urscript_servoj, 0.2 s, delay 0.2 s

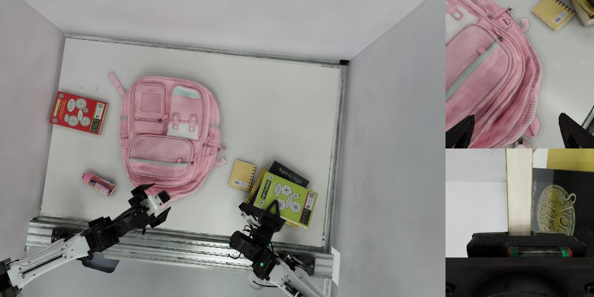R joints 62 65 22 -25 69 -25, 224 -313 127, 89 -32 -33, -32 9 -94, 20. L joints -61 82 53 -24 -10 -5, 209 87 140, 44 -44 -78, -77 -63 -8, 96. Camera 357 -126 1174, 4 1 -100, 10 -99 -1
servoj([1.0860, 1.1328, 0.3909, -0.4386, 1.2086, -0.4314]) # right
rq_move(201) # right
servoj([-1.0603, 1.4280, 0.9331, -0.4160, -0.1669, -0.0856]) # left
rq_move(0) # left

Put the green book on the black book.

servoj([1.0684, 1.2460, 0.3344, -0.2289, 1.1944, -0.4765]) # right
rq_move(255) # right
